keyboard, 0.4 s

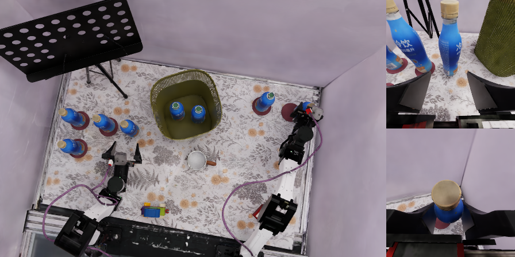R 470 1400 286, 42 17 89, 91 -4 -42, 52. L -277 1438 131, 8 10 99, 100 0 -8, 87. Camera 1547, 0 99 14, 100 0 0

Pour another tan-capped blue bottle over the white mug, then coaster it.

R> r1 x39 L> x1
